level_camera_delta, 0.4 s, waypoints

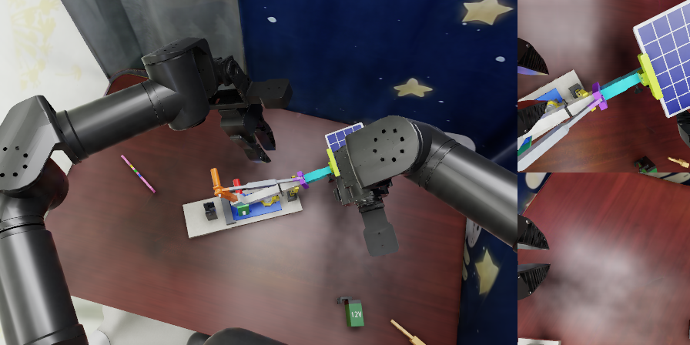R 221 802 257, 29 94 17, -93 32 -19, 15. L 16 815 359, 41 86 -29, -31 -16 -94, 28. Camera 969, 0 93 36, 100 0 0

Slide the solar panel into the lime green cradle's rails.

R499500503500500500501 L500500500500500500501
